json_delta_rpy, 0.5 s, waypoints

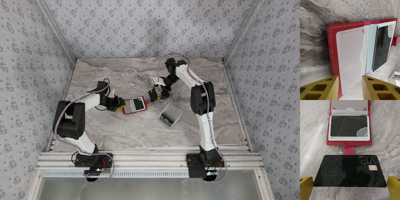R 388 -43 91, -21 63 -75, 95 31 0, 84. L 314 168 41, 18 -60 -78, 22 -75 62, 24. Camera -167 -1 955, 50 0 -87, 0 -100 0

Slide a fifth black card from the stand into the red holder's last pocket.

{"right": {"position": {"x": -23.2, "y": 62.2, "z": -7.6}, "rotation": {"roll": 3.1, "pitch": 1.8, "yaw": -0.5}, "grip": 0.88}, "left": {"position": {"x": 3.0, "y": -2.1, "z": -11.3}, "rotation": {"roll": -1.5, "pitch": 0.0, "yaw": 0.0}, "grip": 0.25}}
